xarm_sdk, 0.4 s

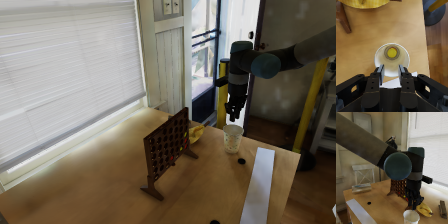R 535 -321 179, -1 0 -100, -35 -94 0, 27. Camera 402 486 633, 43 -77 -47, -88 -46 -6
arm.set_servo_cartesian([534.9, -320.7, 179.4, 179.9, 0.3, -20.7])
arm.set_gripper_position(266)

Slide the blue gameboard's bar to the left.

arm.set_servo_cartesian([537.8, -319.9, 181.4, 179.8, -0.1, -20.6])
